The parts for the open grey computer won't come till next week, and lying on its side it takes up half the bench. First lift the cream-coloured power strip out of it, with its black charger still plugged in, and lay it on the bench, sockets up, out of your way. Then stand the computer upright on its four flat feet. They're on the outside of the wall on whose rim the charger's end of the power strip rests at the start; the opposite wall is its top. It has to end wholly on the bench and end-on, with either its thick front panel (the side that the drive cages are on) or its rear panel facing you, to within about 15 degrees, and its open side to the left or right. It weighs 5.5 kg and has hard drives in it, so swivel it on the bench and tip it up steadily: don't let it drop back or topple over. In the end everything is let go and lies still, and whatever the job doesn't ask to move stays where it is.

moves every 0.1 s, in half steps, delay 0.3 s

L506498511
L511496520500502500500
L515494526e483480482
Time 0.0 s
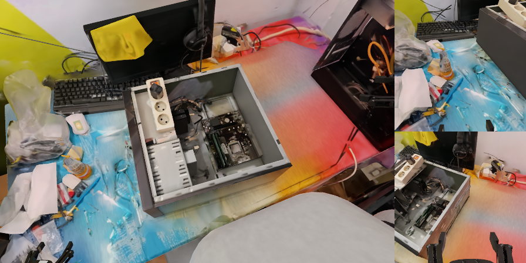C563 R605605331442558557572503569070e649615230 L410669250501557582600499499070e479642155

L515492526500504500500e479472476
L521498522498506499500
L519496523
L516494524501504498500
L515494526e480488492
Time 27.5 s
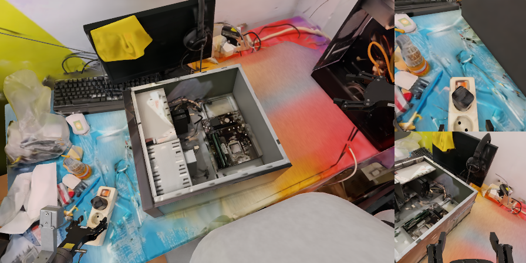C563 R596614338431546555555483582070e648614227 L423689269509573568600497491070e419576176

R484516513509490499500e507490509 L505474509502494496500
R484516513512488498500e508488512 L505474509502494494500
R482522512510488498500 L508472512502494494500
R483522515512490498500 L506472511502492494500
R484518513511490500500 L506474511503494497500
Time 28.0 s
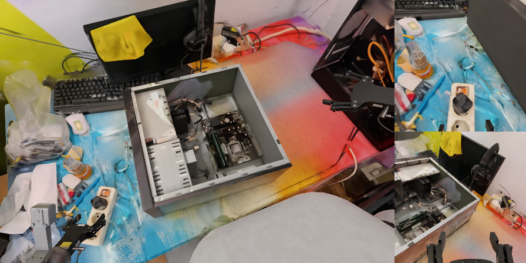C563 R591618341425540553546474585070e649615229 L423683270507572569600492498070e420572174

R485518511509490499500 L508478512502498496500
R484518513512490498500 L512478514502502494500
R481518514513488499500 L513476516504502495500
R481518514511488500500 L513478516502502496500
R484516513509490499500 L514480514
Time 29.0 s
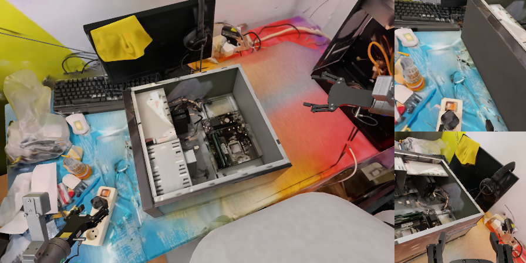C563 R583628347416532544528456585070e651615239 L429673276512570571599484499070e423568173

R484516513509490499500 L516488519503510497500
R484518513512490498500 L518488518503514497500
R481518514513488499500 L519486521503514499500
R481518514512488498500 L519488521503514499500
R484516513509490499500 L518488520503512497500
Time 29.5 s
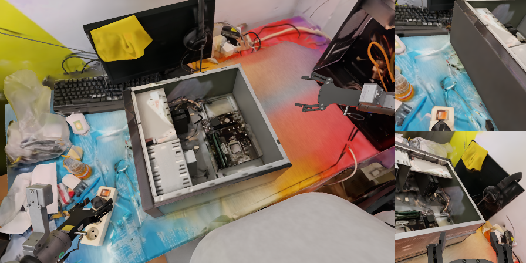C563 R579632350412529539519446582070e652614246 L433670280521568570598481489070e422570173

R484516513511490500500 L516490519503512497500
R483518515512490498500 L518488518503514499500
R482518517512488496500 L519488521503514499500
R481518516512488496500 L519486521503514497500
R486516514510490498500 L517488518502512496500
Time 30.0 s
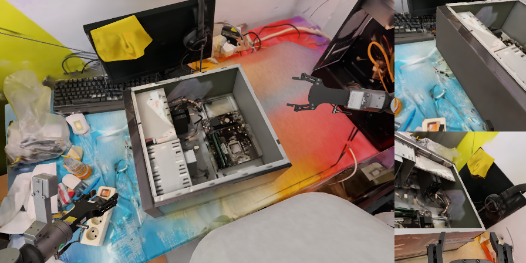C563 R574637353409525533511438578070e652613254 L438667284530567568595480478070e420574174

R486514514510490498500 L516490519501512498500
R485514515511490494500 L519488523503514497500
R482516517512488492500 L522486524503514497500
R482514517514488493500 L521486522503514497500
R488512512509490493500 L517488518503510497500
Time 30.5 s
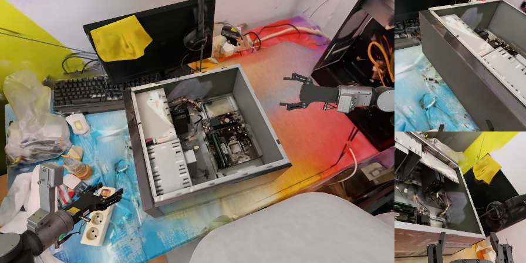C563 R570641356407525527502430571070e652609264 L442665288540565565592478466070e418579175

R490510513508492492480 L515490517503510499500
R489510517510490491480 L518488518503514499500
R486510518511488489487 L521484524503516497500
R488514519510488487500 L521484524503514497500
R491512511506492490500 L516488519503510497500
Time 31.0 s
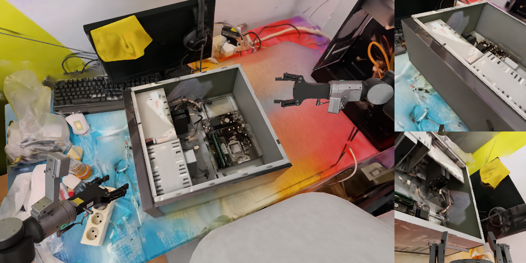C563 R567644360406528520491423563053e649600276 L448662292549563560586477455070e416587178

R492516508507492488500e483470530 L517488518503510497500
R493514512510492487500 L518488518503514497500
R489510517510492487500 L521486522503514497500
R489510515508490486500 L521486524503514497500
R492508510506492490500 L516488519503510497500
